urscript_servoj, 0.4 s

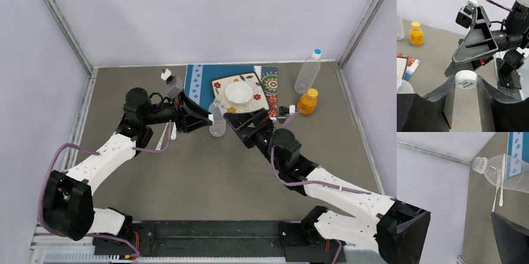R joints 41 61 29 27 12 71, 289 -60 241, 87 48 -8, 9 -33 -94, 86. L joints -24 79 51 32 61 -19, 271 20 297, 9 -99 4, -96 -8 25, 29. Camera -162 10 959, 50 5 -86, 1 -100 -5
servoj([0.7197, 1.0615, 0.5126, 0.4742, 0.2150, 1.2330]) # right
rq_move(2) # right
servoj([-0.4104, 1.3727, 0.8984, 0.5572, 1.0679, -0.3275]) # left
rq_move(169) # left

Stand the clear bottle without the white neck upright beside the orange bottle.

servoj([0.6490, 1.2066, 0.4659, 0.6465, 0.0458, 0.5944]) # right
rq_move(1) # right
servoj([-0.3800, 1.1906, 0.7709, 0.6120, 0.8186, -0.8992]) # left
rq_move(203) # left
